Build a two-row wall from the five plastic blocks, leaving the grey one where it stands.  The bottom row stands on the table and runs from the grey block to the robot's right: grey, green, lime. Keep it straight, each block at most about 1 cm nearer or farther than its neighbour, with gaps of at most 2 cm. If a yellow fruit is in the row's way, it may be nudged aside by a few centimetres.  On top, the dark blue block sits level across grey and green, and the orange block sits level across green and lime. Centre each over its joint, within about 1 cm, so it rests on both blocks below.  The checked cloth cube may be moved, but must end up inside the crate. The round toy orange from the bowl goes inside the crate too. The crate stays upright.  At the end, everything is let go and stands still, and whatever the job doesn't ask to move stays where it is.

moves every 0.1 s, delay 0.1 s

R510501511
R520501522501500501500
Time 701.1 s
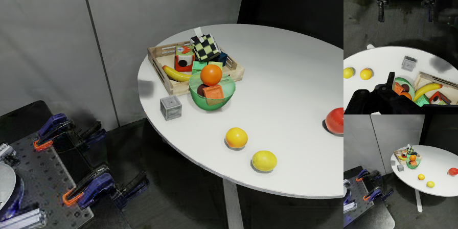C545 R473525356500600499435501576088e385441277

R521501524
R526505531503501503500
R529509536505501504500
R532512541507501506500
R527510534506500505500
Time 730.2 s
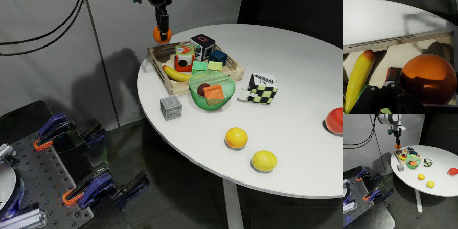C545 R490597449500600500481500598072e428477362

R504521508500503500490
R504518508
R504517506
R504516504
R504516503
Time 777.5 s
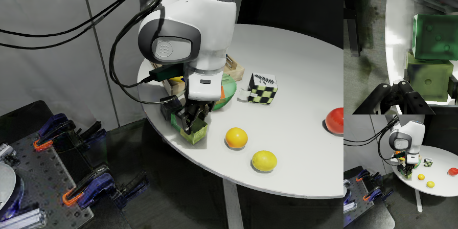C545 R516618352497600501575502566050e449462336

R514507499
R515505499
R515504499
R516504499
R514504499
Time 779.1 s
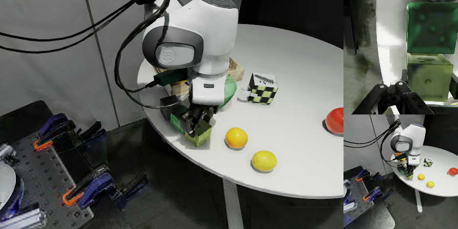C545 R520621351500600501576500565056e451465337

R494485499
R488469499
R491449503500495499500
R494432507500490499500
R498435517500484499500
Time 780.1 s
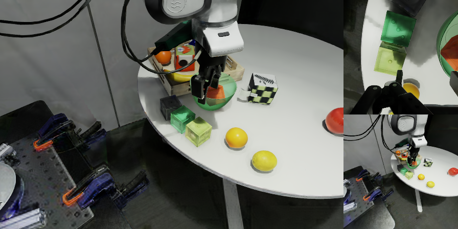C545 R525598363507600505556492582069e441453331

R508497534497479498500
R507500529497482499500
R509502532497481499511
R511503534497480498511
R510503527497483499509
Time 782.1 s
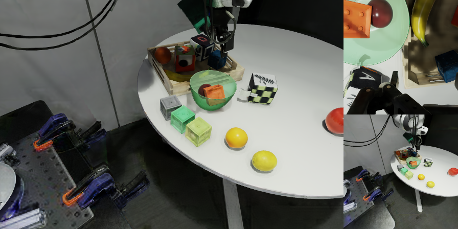C545 R540592418517596520465487593080e451469343

R513504533497481497500
R512506534497480497500
R510507531497482498500
R508511528497486498500
R506514524497490499500
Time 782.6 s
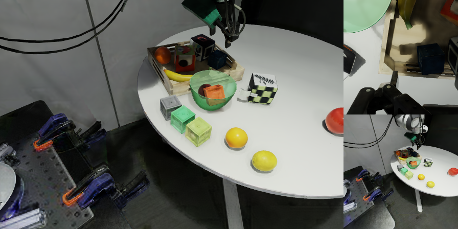C545 R543592431516595525445488583080e454476346

R505515520496493499500
R503515517496494500500
R503513513496495500500
R502511511496495500500
R502510509496496500500
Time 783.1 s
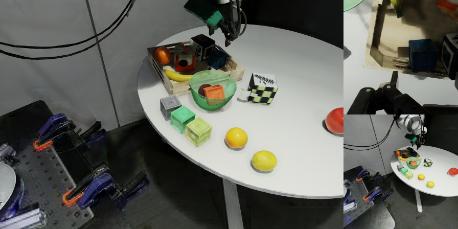C545 R544595438516595527439488579080e457483348

R501509508496496500500
R501509508496496499500
R500509507496496499500
R499508505496496500500
R499506502496497500500
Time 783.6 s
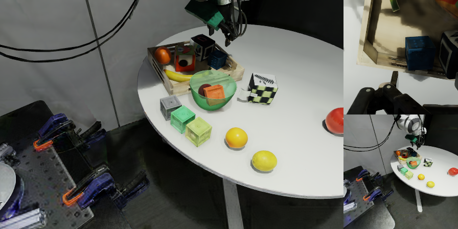C545 R545597442516595527437488577080e458486349

R499505500496498500500
R499504499495498500500
R498504499495498500500
R498505498495498500500
R499504499497499500500
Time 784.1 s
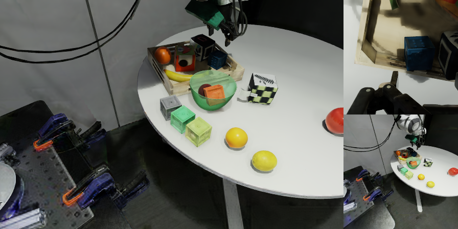C545 R545597442515595526436489576080e458487350

R500503499
R501502499
hold
hold
hold
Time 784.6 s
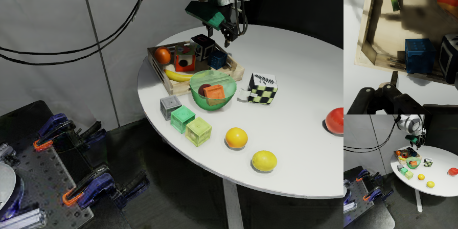C545 R545598442515596525435490575080e458488350

hold
hold
hold
R504508507
R509516514499501500500
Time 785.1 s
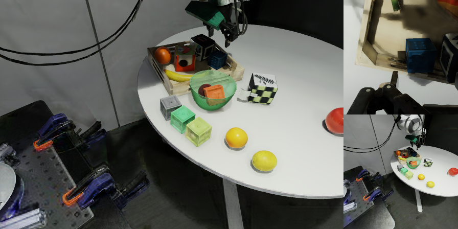C545 R545598442515596525436491576080e458488350

R512526517
R514533518
R512528514
R510526511
R509522509
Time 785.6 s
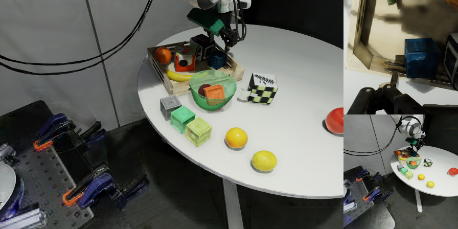C545 R547607446515596523436492577080e460499353

R507516507
R506515505
R504514504
R503513503
R503509503
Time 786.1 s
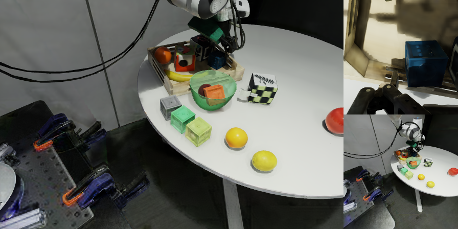C545 R548613447515596523436492576080e461507354

R502507501
R501506499
R500507497
R499507496
R499506497
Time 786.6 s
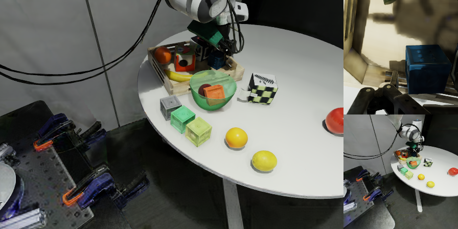C545 R548616447514596522436492576080e461509354

R500504497
R501502498
R501501499
hold
hold
hold
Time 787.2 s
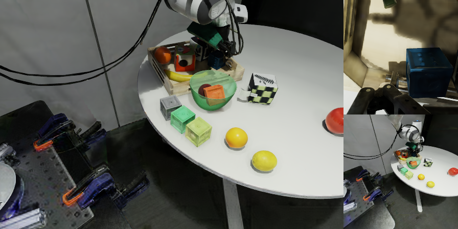C545 R548617447514596522436492577080e461509354

hold
hold
R499498499
R499497499
R499497499
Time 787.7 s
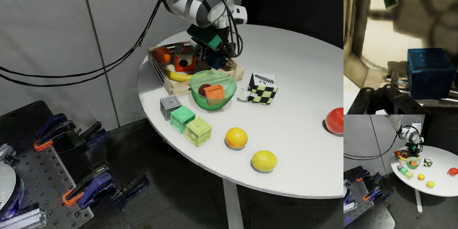C545 R548618447516596523436492577080e461509354

R499497499
R499498499
hold
hold
hold
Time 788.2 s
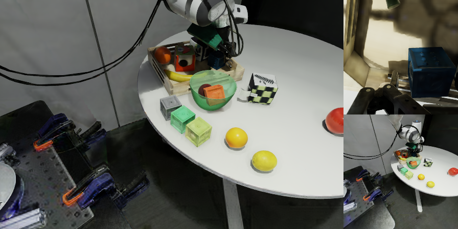C545 R548617446516596523436492577080e461508354

hold
hold
hold
hold
hold
R500500500500500500460
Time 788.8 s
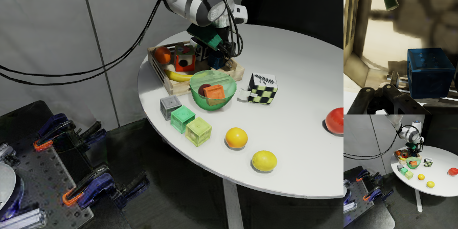C545 R548618446515596523437491577080e461508354

R500499500500500500460
R500499501500500500460
R500499500500500500460
R498499499500500500460
R497499497500500500460
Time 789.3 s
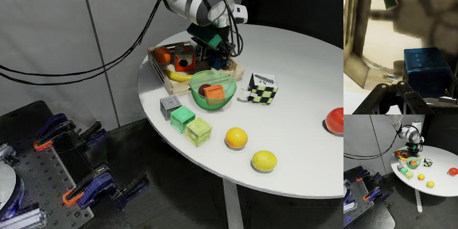C545 R548617446515596524437491577053e461508354

R492491492500500500460
R489483488500500500460
R487470486
R486460485
R485456482
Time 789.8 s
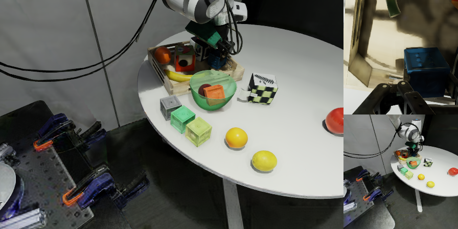C545 R546615444515596523436492577051e460503354

R485457479500500499490
R480467469
R476477460499500499490
R477486460
R476490457
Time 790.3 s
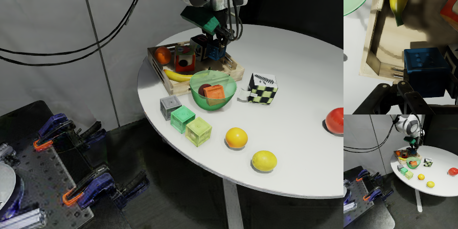C545 R542601438516596523436492576051e457485350

R476490456499500499490
R474490454
R480490465
R479489465
R479488464500500499490
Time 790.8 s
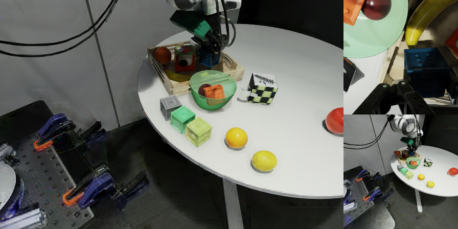C545 R534599423516596521436494576051e453472344

R477488459
R481489466
R481488465501501498490
R480487464
R478487461
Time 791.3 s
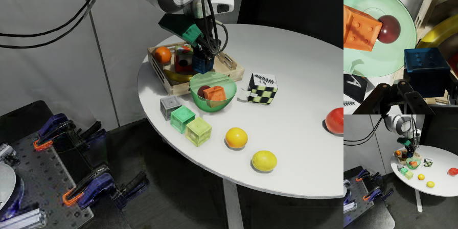C545 R525597409517597520435496576051e448462337

R483488468501501498490
R483487466
R482487465
R480486461500500498490
R485487469
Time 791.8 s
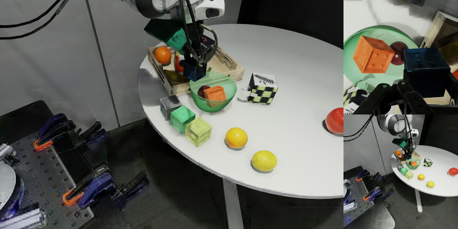C545 R517595396518597519435497576051e443455331

R484486469
R484485467
R483486462
R489487472
R490482472501501497490
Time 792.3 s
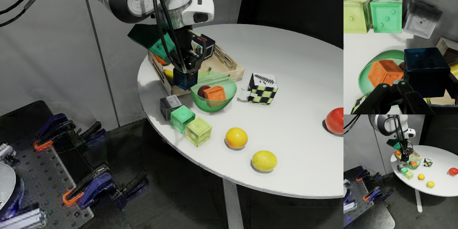C545 R509593383517597518434498576051e438448324

R491476472501501497490
R491475473501501497490
R499490473501501497490
R506507474501501497490
R510511483
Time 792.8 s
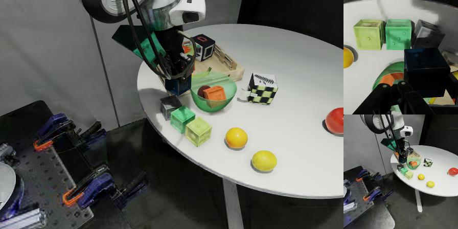C545 R504589373518597517434499575051e432443317

R512520494
R513524505
R513525510
R512525511
R513522511
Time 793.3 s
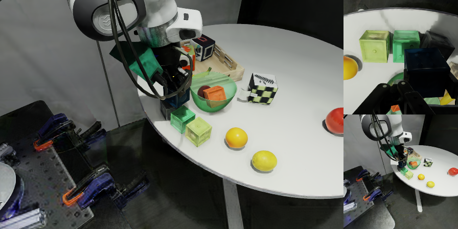C545 R503595367519597517434500575051e436445318

R513518511
R514515511
R513512510
R512510509
R510509509
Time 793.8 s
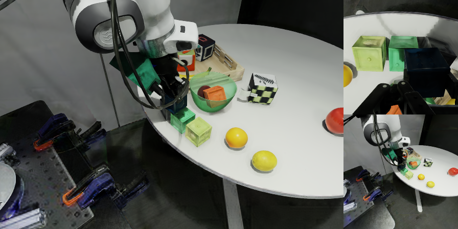C545 R501602367519597516434500575051e441448321

R509509508
R510507508
R511505507
R512503507
R513501507
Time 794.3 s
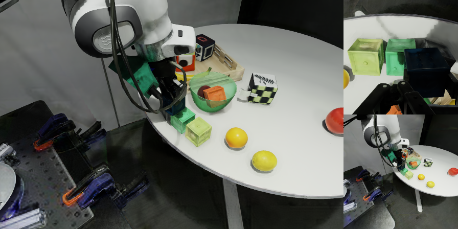C545 R500604368519597517434500575051e442450322

R513501507
R512502507
R509502505
R505502504
R502501502
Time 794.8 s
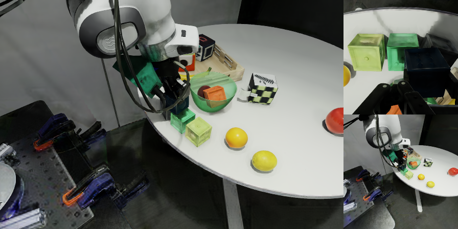C545 R503604369521596518435500576051e444451323

hold
hold
hold
hold
R499499499500500500518
R499500499500500500518
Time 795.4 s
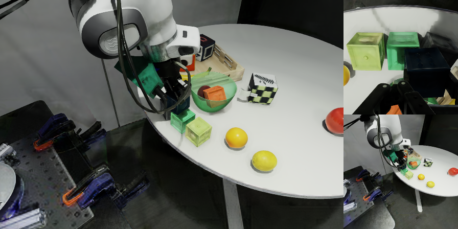C545 R504605370521596518435500576051e444451323

R499500499500500500518
R499500499500500500511
R499486497
R499472495
R511465497499497500500
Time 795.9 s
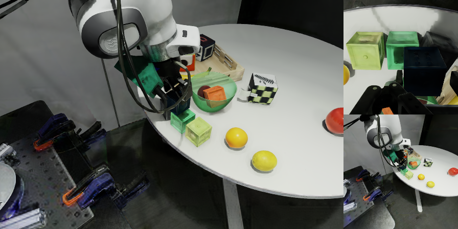C545 R504604370521596518435500576069e444451323

R521463498499494501500
R528466499498492502500
R536473503498490502500
R539480507498488503500
R541486511498487503500
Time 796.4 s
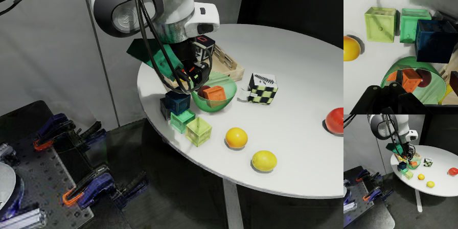C545 R514593371521596520430501571069e440447318

R533492510498489503500
R535496512498489502520
R537500514498488502520
R542500516498487503517
R535502513498489503507
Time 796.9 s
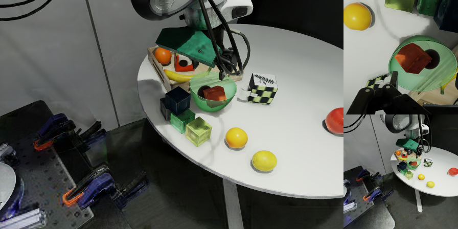C545 R526587374519596522422501562081e444448316

R538504513498489503500
R540506513498487502500
R544506515497486502500
R536506512498489502500
R538507512498489503500
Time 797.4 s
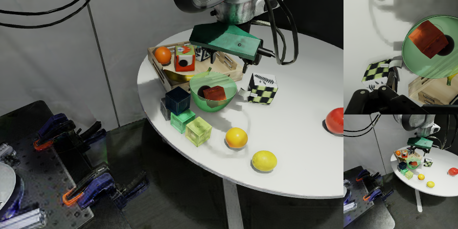C545 R542586380515596525413501549088e453454316

R540507513497488503500
R545507514497486502500
R537507511497489502500
R539508511498489502500
R541508512497488502500
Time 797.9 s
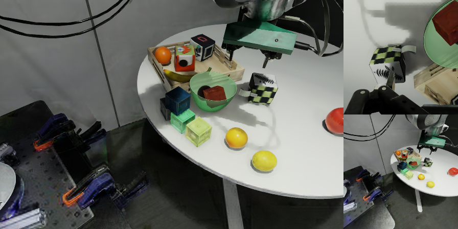C545 R555586384512596526407501537088e462462317

R543507513497487502500
R538507510497489502500
R533513509497492502500
R528518507497494502500
R523520506497495502500
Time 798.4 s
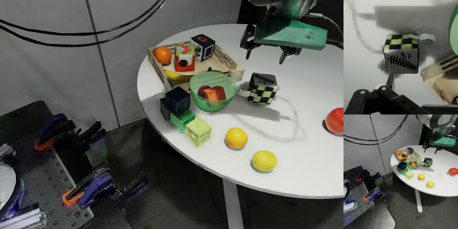C545 R567586388508596527404501527088e469471318

R520519505497495502500
R517516503497496501500
R514513502496497501500
R511511501496497501500
R509511501496497501500
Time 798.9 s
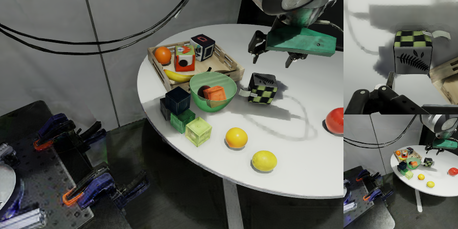C545 R574591391507596529403500523088e474480319

R509511502496497501500
R508511502496497501500
R506510501496497501500
R503508500495498501500
R501507499495498502500
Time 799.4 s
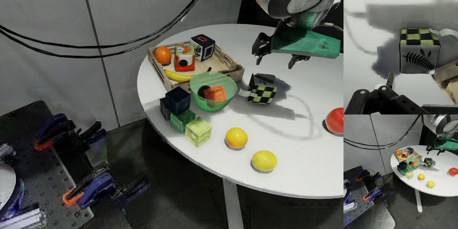C545 R577592392507595529402500521088e476484320

R499506498495498502500
R499506498495498501500
R499506498495499501500
R499505498496499501500
R500504498
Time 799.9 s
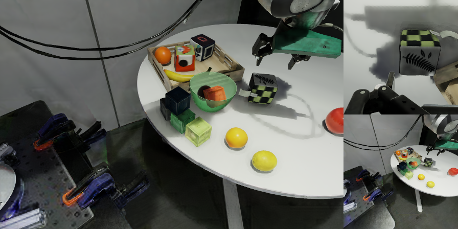C545 R577593392505596528402500519088e477486320

R501502498
R502501498
hold
hold
hold
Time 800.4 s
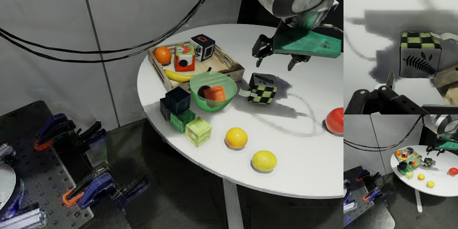C545 R578594391505597525402500519088e477488321

hold
hold
R501509506
R504519513
R506530516
R507537517
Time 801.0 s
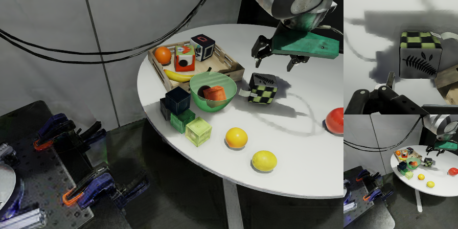C545 R578596393504597525402499519088e477490322

R507531513
R508528510
R508523507
R508518506
R506517505
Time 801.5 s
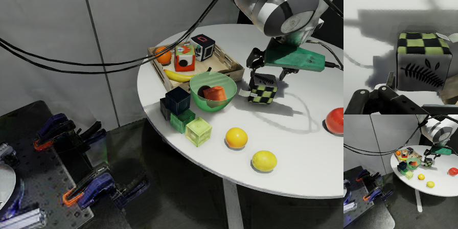C545 R578608397503597524402498519088e479499326

R505515504
R505513504
R505510503
R504509502
R503508501
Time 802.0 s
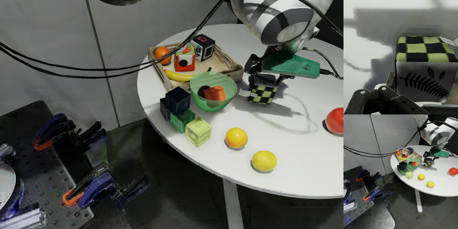C545 R578613397503597524402498519088e480504327

R502508500
R502507500
R502505500
R503504500
R503502500
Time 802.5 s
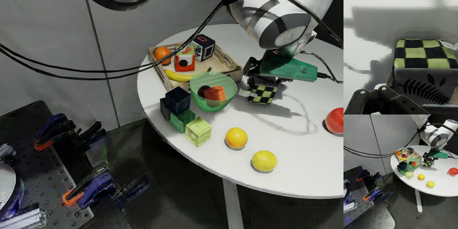C545 R577615397502597524402497519088e480505327

R503501500
R503501501
R503501501
hold
hold
